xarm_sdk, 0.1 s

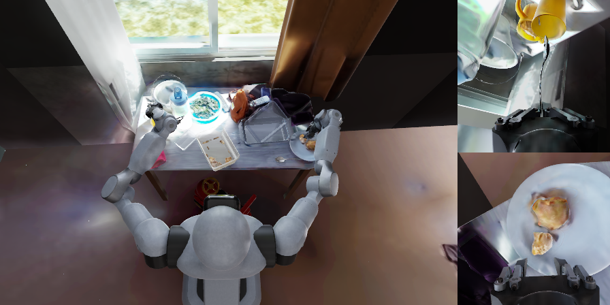R 682 -515 82, 30 9 -95, -87 42 -23, 46. L 746 387 281, 74 49 -46, -63 75 -20, 4. Camera -119 0 1317, 48 -3 -88, -2 -100 2
right.set_servo_cartesian([682.2, -514.5, 82.1, -166.2, 12.1, -113.0])
right.set_gripper_position(432)
left.set_servo_cartesian([746.3, 387.2, 281.1, -157.0, 59.9, -120.1])
left.set_gripper_position(35)

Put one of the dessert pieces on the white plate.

right.set_servo_cartesian([682.2, -509.9, 98.2, -166.0, 12.5, -113.0])
right.set_gripper_position(446)
left.set_servo_cartesian([746.2, 387.4, 281.2, -156.9, 59.9, -119.9])
left.set_gripper_position(0)
